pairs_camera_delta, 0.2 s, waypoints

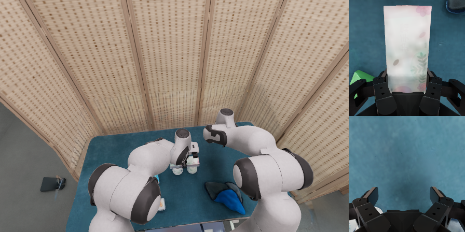R 289 192 1139, 3 66 75, 93 26 -26, 85. L 60 298 1082, 6 65 76, 7 76 -65, 54. Camera 1141, -3 -66 -75

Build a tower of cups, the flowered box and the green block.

R: position x=-1 y=+1 z=+2 rotation rx=-0.6 ry=+0.1 rz=+0.1 | L: position x=+7 y=+7 z=+14 rotation rx=-1.1 ry=-1.5 rz=+0.6
